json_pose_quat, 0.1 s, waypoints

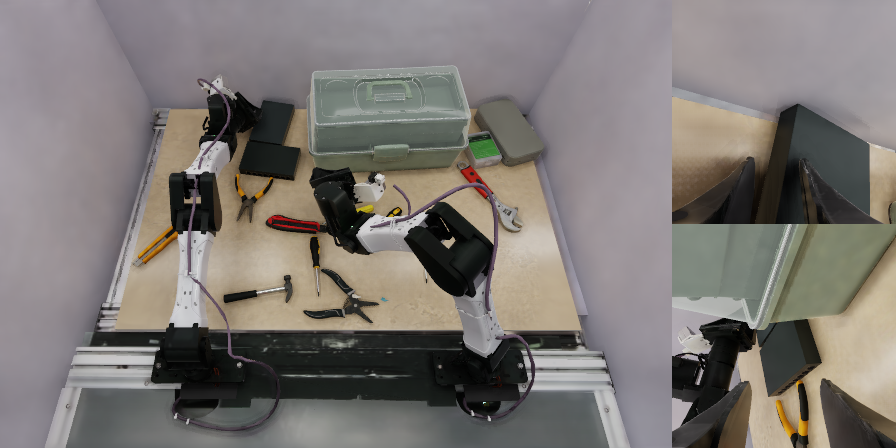R 437 40 117, 95 3 -30, -27 -34 -90, 49. L 736 258 33, 92 -19 -33, 4 -81 58, 34. Camera -159 14 975, 48 -1 -88, 0 -100 1
{"right": {"position": [0.437, 0.040, 0.117], "rotation": [0.351, -0.666, 0.453, -0.478], "gripper": 0.049}, "left": {"position": [0.736, 0.258, 0.033], "rotation": [0.244, 0.794, 0.188, 0.525], "gripper": 0.034}}

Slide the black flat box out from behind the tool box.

{"right": {"position": [0.421, -0.011, 0.109], "rotation": [0.227, -0.751, 0.432, -0.444], "gripper": 0.050}, "left": {"position": [0.726, 0.273, 0.008], "rotation": [0.231, 0.819, 0.193, 0.488]}}
